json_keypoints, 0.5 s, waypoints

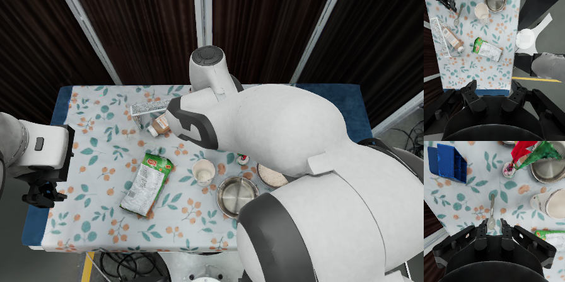R 574 -49 90, 0 0 -100, -92 39 0, 30. L 335 255 326, 3 -1 -100, -100 -2 -3, 85. Camera 179 -55 880, 39 0 -92, -1 -100 0
{"right": {"points": [574.2, -49.4, 210.5, 596.6, -59.0, 90.4, 550.8, -39.6, 90.6]}, "left": {"points": [331.4, 256.3, 445.5, 282.6, 254.4, 324.0, 387.4, 256.6, 327.1]}}

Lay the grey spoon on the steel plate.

{"right": {"points": [578.3, -60.5, 139.5, 599.8, -71.6, 19.4, 555.3, -49.7, 19.6]}}
